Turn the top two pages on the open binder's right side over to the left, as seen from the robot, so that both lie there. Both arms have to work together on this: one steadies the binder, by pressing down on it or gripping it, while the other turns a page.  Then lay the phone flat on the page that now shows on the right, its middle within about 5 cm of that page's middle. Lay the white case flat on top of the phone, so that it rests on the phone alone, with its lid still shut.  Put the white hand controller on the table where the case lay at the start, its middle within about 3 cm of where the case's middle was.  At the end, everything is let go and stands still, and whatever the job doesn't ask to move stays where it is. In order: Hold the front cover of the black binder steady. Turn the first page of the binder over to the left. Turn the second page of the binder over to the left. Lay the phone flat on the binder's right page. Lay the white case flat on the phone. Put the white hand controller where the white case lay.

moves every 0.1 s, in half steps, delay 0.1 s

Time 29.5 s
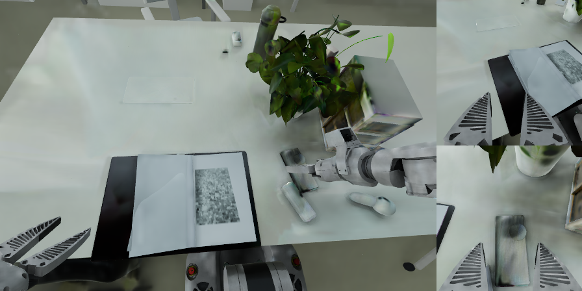C561 R584648309489592537596501527106e649554223 L424622257518578560596499472069e427546126

R500540498498496498495
R500526500
R502516500
R502510498500498498495
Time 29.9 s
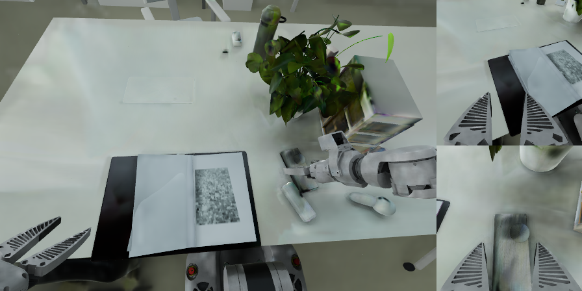C561 R583653310488593536596501529101e648557224 L424622257518578560596500472069e427546126

R504508496500498498495
R502506496500500498492
R502506496500500498492
R502506496500500500492
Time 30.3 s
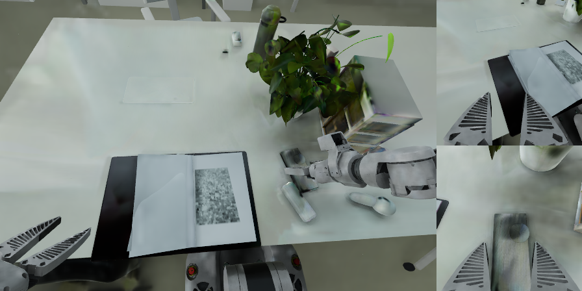C561 R583654310489593536596500529092e648557224 L424622257518578560596500472069e427546126

R500504496498498500492
R502502498500500500492
R502500500500500498492
R502500500500500500492
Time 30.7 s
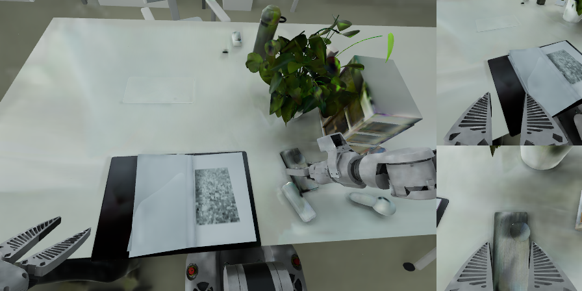C561 R583654309489593536596500529077e648557223 L424622257518578560596500472069e427546126

R500500500500500500492
R502500500500500500492
R502500500500500500492
R502500500500500500495
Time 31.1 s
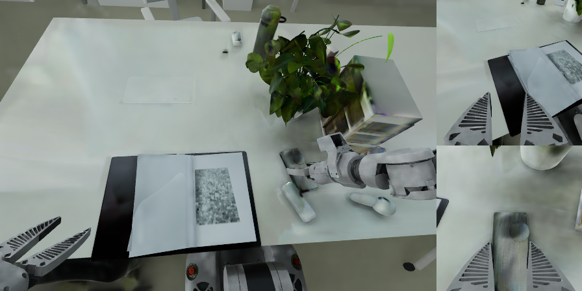C561 R583654309489593536596500529072e648557223 L424622257518578560596500472069e427546126

R502500500500500500495
R503472510500500500506
R505446518
R484430519502498500500
